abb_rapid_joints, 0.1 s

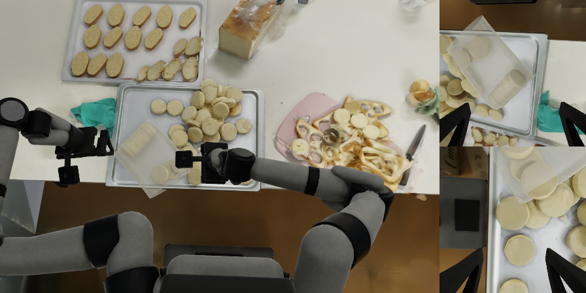R joints -40 32 -71 -125 -1 68 -39, 327 45 107, 6 31 -95, 100 4 7, 60. L joints 6 88 19 -111 -34 -86 -42, 339 332 197, -1 -29 -96, 1 96 -29, 89. Camera -2 17 1204, 34 -1 -94, 1 -100 1
T_ROB_R: MoveAbsJ [-39.9,32.0,-71.4,-125.4,-1.0,67.6,-39.5], vmax, fine, tool0;
T_ROB_R: g_MoveTo 60.2;
T_ROB_L: MoveAbsJ [5.7,87.9,19.5,-110.8,-33.8,-86.3,-41.9], vmax, fine, tool0;
T_ROB_L: g_MoveTo 89.2;

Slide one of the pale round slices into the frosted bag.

T_ROB_R: MoveAbsJ [-35.6,22.6,-71.3,-118.4,-3.0,65.1,-37.4], vmax, fine, tool0;
T_ROB_R: g_MoveTo 61.5;
T_ROB_L: MoveAbsJ [1.7,85.8,16.1,-108.1,-36.0,-88.7,-40.4], vmax, fine, tool0;
